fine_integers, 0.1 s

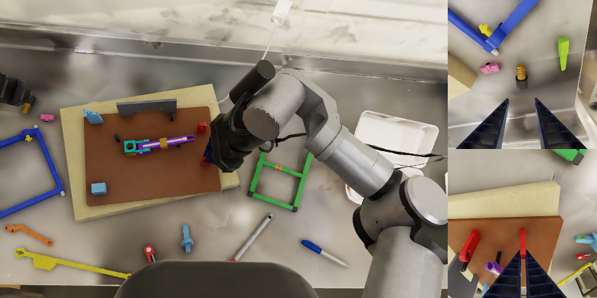R 391 -60 90, -4 26 -96, -99 -16 0, 8. L 531 377 66, 26 -5 -96, 23 97 1, 40. Camera 142 10 878, 32 -13 -94, 1 -99 14
39057,-5974,9041,-22464,19205,3046,788,53069,37686,6650,3398,28494,-250,4036

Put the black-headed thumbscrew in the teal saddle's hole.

39070,-5986,9038,-22452,19215,3022,0,52971,37715,5859,3120,28503,-282,4168
